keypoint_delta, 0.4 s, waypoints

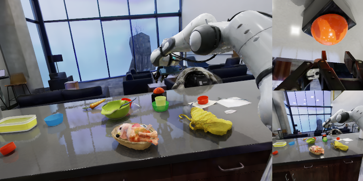R 150 249 1167, -18 85 49, -96 -4 -28, 35. Camera 425, -3 25 97, 99 11 0

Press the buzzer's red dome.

R492502511504493508512497513
